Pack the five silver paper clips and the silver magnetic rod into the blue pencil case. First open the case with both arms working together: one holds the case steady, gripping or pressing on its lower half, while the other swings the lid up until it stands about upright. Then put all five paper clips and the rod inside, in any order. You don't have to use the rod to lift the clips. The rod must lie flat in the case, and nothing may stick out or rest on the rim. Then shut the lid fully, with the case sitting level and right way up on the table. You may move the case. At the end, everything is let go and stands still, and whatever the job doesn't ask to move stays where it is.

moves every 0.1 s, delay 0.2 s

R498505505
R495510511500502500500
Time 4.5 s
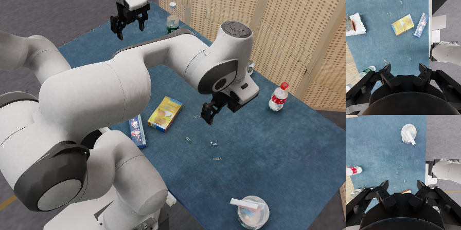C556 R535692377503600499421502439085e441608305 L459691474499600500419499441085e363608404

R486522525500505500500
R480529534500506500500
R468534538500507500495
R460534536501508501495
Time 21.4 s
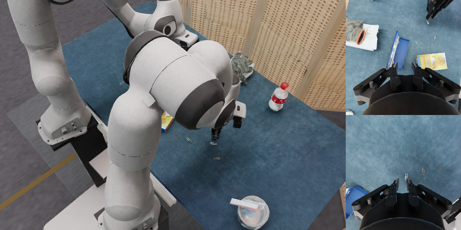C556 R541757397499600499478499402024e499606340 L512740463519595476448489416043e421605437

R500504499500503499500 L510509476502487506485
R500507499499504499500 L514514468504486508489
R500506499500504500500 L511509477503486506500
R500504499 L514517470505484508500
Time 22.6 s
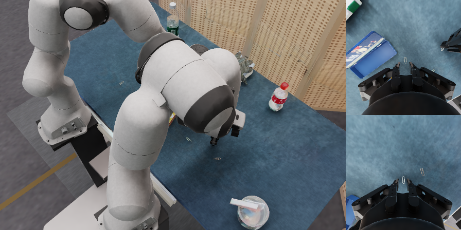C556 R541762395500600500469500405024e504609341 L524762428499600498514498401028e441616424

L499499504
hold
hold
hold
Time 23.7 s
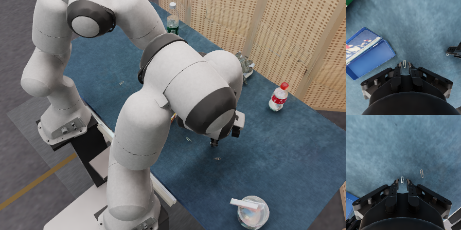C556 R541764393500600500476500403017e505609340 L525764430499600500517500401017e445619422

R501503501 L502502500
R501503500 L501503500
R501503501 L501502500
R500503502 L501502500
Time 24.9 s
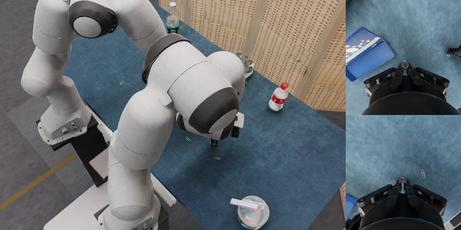C556 R541765394501600500477500403007e507610341 L525765430499600499517499401007e445619422

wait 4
L501495500
L501489500
L501470503501495500493
L500455506501490500493
L507458524502481499493
L513472542502474498493
L515508544503476498493
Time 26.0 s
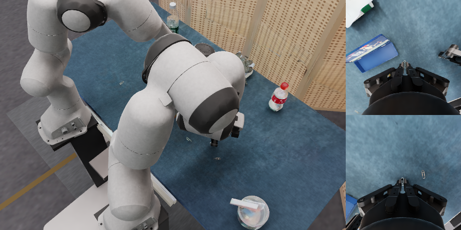C556 R541765394501600500477500403007e507610341 L527749433501600500534499406007e440615423

L512530529502479498493
L507537508501485498493
L504527502500489498493
L502511499499494499493
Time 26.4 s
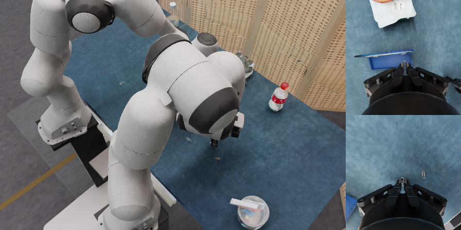C556 R541765394501600500477500403007e507610341 L531759447503600504561501421007e443618424

L501508500
L501506500500500500514
L501504500500500499511
L501500499500500499510
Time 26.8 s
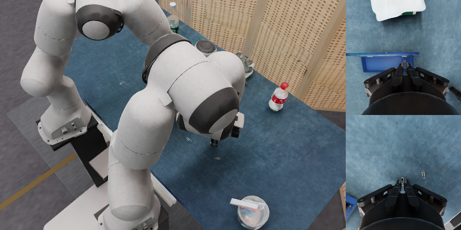C556 R541765394501600500477500403007e507610341 L531763447504600504565500424007e448621424

hold
hold
hold
hold
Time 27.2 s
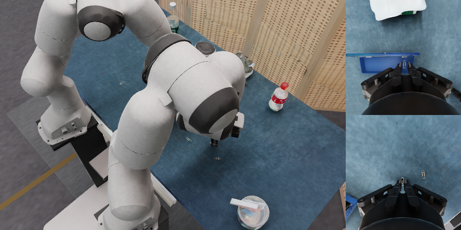C556 R541765394501600500477500403007e506610341 L532763447505600504565500424018e447621424

R500495500 L500491499
R500488500 L500484500
R498472509500493500493 L491471512500502501500
R495461518500485499493 L482465525500504502500
R490465538501479499493 L472466541500505502500
R488476551501476499493 L467471548500506501500
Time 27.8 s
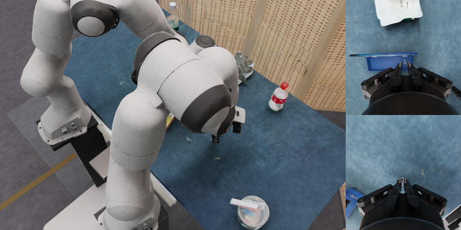C556 R541758397501600501484501401007e501607340 L530755450505600503564500423018e443617425

R488489561501475499493 L464479552500506501500
R491495560500475498493 L464481551499506501500
R490503560500476498493 L466482552499506501500
R490508560500476498493 L466484552500506501500
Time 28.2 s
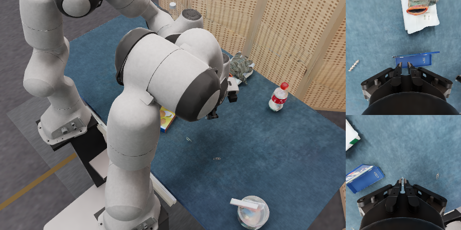C556 R536749419503600503522502402007e497607344 L517744471504600502557500418018e431610432

R493516552500478498493 L465486552500506502500
R495523544499480497493 L464487551500505502500
R498526525499485498493 L465489553499505501500
R500524514500490498493 L465490553499506501500
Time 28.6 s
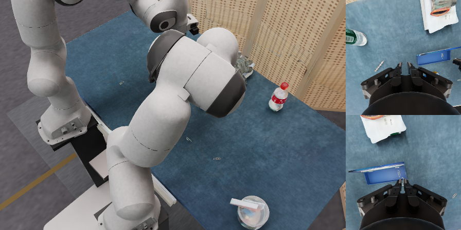C556 R531753443504600505554502416007e511616352 L502737494502600502550500413018e422606438

R503516503500495498493 L466492553499506501500
R502512502 L467493553500506501500
R500507502500500499514 L466496554499506501500
R500504502501500500511 L466498554499506501500
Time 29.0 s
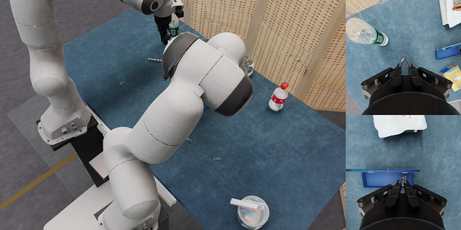C556 R531762447505600505565500424007e518623359 L487733517501600501542500409018e419606444

R501502500501500500511 L466500554499506501500
Re496499503 L467503554499505501500
Re496498503 L468510552499505501500
L470514551499506501500
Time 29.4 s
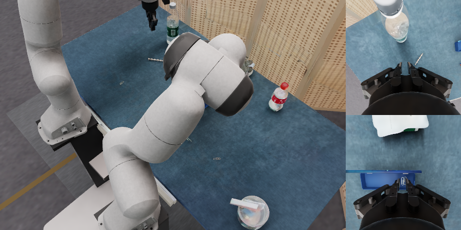C556 R531763448505600505564501424018e518624359 L472732540500600501534500406018e421609451

L478521537499505501500
L486524527499503500500
L495520512499502500500
L499515506
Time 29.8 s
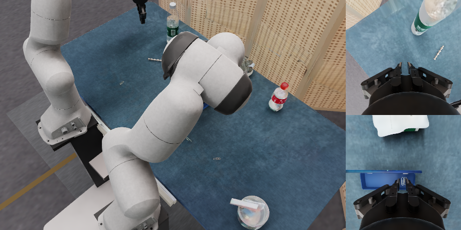C556 R531763448505600505565501424018e517624360 L460741560499600499526500404018e427617462

L501505501
hold
hold
hold
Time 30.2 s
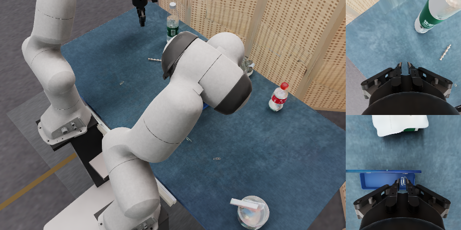C556 R531763448505600505565501424018e517624360 L459745561499600499526499403018e429620465

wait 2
R500493500
R500485500
R485472505
R470466508498499501500
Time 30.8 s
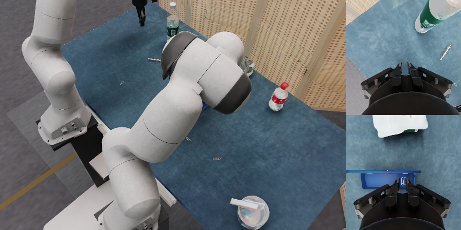C556 R531762448506600506565501424018e516623360 L459745561499600499526499403018e428620466

R449472514498497501500
R442481517498497501500
R437492519499498502500
R439494520
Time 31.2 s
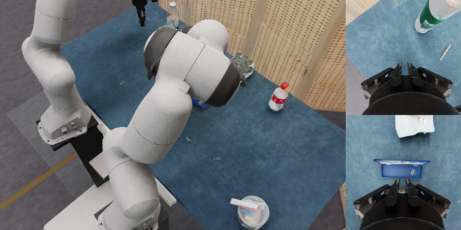C556 R516750453505600505567500425018e508617359 L459745561499600499526499403018e428620466

R440497521499499501500
R439500521498498501500
R439504521498498502505
R440505522499498501505
